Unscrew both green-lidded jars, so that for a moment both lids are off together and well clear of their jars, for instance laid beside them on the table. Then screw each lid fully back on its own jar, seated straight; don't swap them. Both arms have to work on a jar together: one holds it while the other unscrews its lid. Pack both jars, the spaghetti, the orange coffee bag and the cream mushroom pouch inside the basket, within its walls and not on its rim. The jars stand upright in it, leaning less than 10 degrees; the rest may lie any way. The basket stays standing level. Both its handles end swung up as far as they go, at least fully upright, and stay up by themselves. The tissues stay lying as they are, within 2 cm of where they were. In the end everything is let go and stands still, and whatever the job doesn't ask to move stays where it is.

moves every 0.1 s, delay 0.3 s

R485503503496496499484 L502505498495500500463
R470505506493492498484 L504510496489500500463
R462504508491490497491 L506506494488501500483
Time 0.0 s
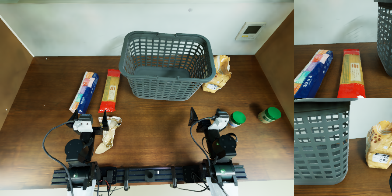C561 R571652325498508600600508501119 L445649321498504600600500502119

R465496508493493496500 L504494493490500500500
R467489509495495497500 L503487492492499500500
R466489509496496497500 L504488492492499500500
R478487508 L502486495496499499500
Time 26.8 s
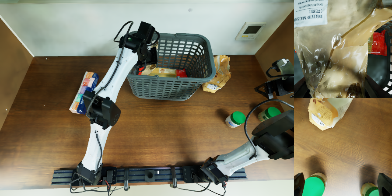C561 R637637345488584552594492534090 L510644385530584545594465502054

R533531490494506502500 L493547496493493500490
R538534489493507502500 L489553493491492502490
R532528492494506501500 L489531492494493501490
R532527491495506501500 L491517497498495500490
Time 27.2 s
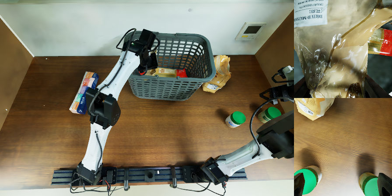C561 R647645340489587549597497526090 L511659385528588539593466511054

R534527490495507500500 L492516498499496500490
R537530490495507501500 L492517497499497500490
R530528490494507502500 L492512497499497500490
R526526491495506502500 L492507496
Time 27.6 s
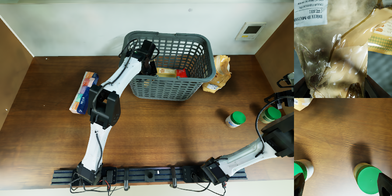C561 R655650337492588546598499520090 L510669383525590536593467516054

R523523492495505501500 L492504496
R521522494496505502500 L492504495
R519523494496505502500 L492504495
R517522494496505502500 L493505494
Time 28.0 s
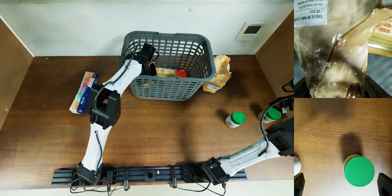C561 R664655333494590544599499514090 L510673384525590537593467517054

R515520495496505502500 L493505494
R514518497496504502500 L493505494
R514518497496504502500 L492506494
R513519496496504502500 L492506494498498500490
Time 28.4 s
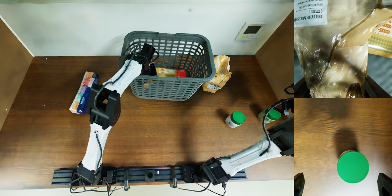C561 R668658331496590543599500511090 L510673384525589537593467517054

R511520495496504503500 L492506494498498500490
R509519496497504503500 L493506493498498500490
R507517498497503503500 L493506493497498501490
R505516499497503503500 L493506493497498501490
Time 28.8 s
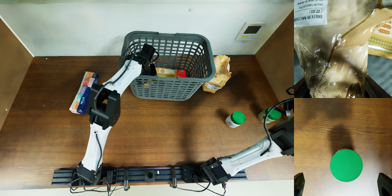C561 R672659331497591542600499509090 L510673384525589538593467517054

R504516500497503503500 L492505494497498501490
R504516499497503503500 L493505493497498501490
R504516500497502503500 L495505494498498500490
R504513500498502503500 L496505496
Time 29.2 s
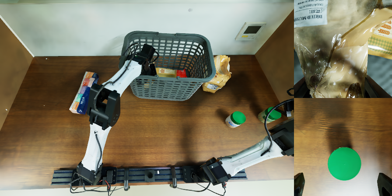C561 R672660330498591542600499508090 L510673384525589538593467517054

R502507500 L497504499
L498504500
R500498499 L498504500
L498504500
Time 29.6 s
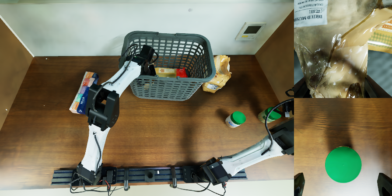C561 R673664330496592540600502506090 L509674382525589537593467518054

L498504500
L498503500
L498503500
L499502500
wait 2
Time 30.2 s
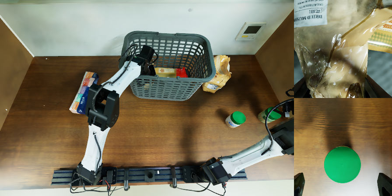C561 R674664330496592540600502506090 L509674382524590537593467518054

hold
L500500501500500500518
L500500501500500500518
L501500501500501500511
L503498501
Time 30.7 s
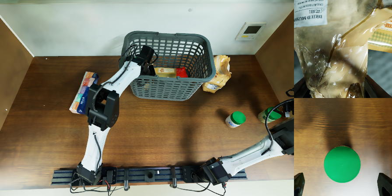C561 R674664330496592540600502506090 L508674382524590537593467519059

L504498501
L504498501
R500506501500504500500 L506483502502504500500
R500513502500508500500 L508468503504505499500
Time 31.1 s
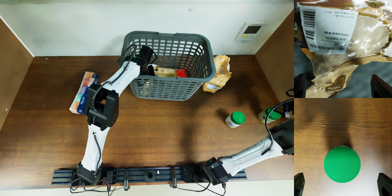C561 R674664330496592540600502506090 L507675382524590536592468521070

R497517501499509501500 L509460507507506498500
R494513498499510501500 L510453508509507498500
R496505499499510499500 L510451505508508498500
R496501499500510498500 L511448507510509497500
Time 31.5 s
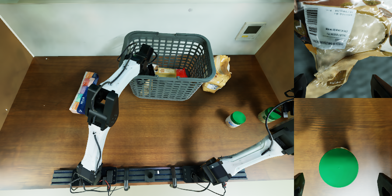C561 R675668331497592540600502502090 L507671382523591535593469520070

R496500500500509498500 L512454506509509496500
R494497500499506499500 L510468503507507497500
R493501501499503499500 L509478502505505498500
R494504502 L507485501504503498500
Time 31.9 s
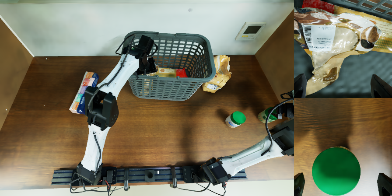C561 R675674330501592540600502492090 L508660383526589539594467513070

R493506502 L507486501504503498500
R493504502 L507487501503503498500
R494503502 L507488501503503498500
R494503502 L507488501503502498500
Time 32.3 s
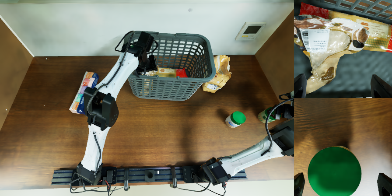C561 R675678330502592539599503487090 L508656384527588540594466510070

R493502502 L505493499
R493502502 L504494500
R493502502 L502494500
R494500502 L501495501
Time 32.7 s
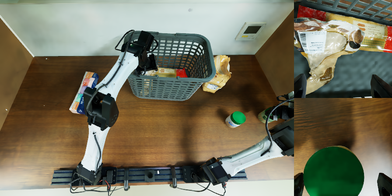C561 R675680330503592540599503487090 L509655384529587541593465508070

R494498502 L500497500
R494497502 L500497500
R494497502
R494496502
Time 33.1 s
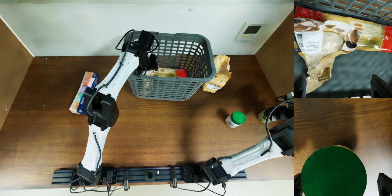C561 R675682329503592540599503487090 L510654384530586541593465507070

R496494502
R498493502
R500495501
hold
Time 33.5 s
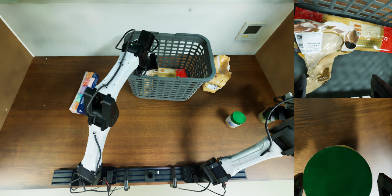C561 R674683330502592539599503488090 L510654384530586541593465507070

hold
hold
hold
R499501500500500501460
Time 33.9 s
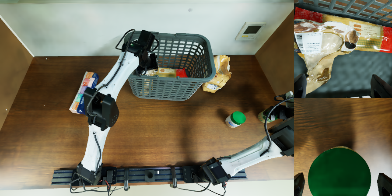C561 R674681330504592539599501488090 L510653384530586541593465507070

R499501500500500501460
R500501500500500501481
R500501500500500501485
R500501500500500501485
R500501500500500501485
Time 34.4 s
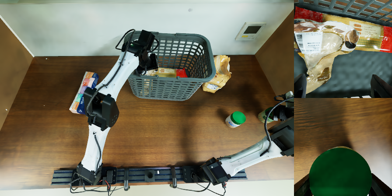C561 R674681330504592539599501488066 L510654384530586541593465507070

R500495500
R500489500
R503472502
R506457504502500497490
R511463506503500495490
R509477505503500495490
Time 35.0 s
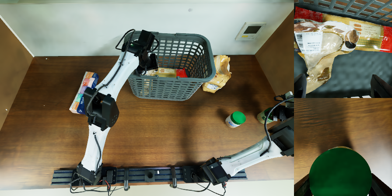C561 R672680329500593537599505488066 L510654384530586541593465507070

R505488503502500497490
R504491503
R504490503
R505490503
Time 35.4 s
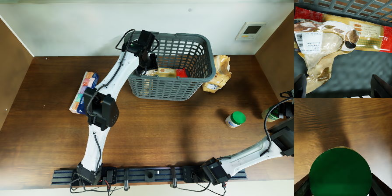C561 R673672329502593538599503488066 L510654384530586541593465507070

R504491503
R503493502
R501496501
R501496501
R501497501
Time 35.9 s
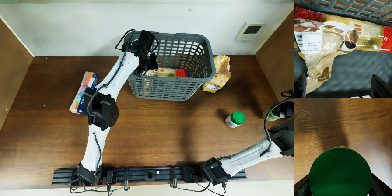C561 R674671330503592539599502488066 L510654384530586541593465507070

R501497501
R500498500
R500498500
hold
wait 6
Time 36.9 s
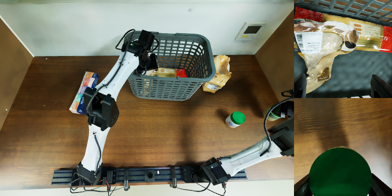C561 R674670330503592539599502488066 L510654384530586541593465507070

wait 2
R480488498500497500490 L510479501505506499500
R461475497500494500490 L521459502510513498500
R445465496500491500490 L529445493514518498500
R439462497500489499490 L531452483513521500500
